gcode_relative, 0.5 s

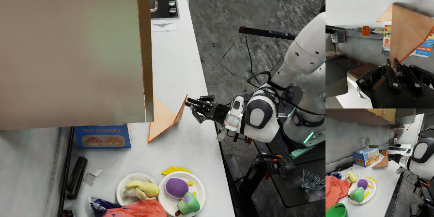R 518 -95 157, 74 -67 -6, 66 75 -10, 18. Camera 793 631 1064, -14 -61 -78, -98 21 1

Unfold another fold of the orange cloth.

G91 G1 X-0.1 Y-0.4 Z0.2 A0.0 B0.2 C-0.1 S26.8
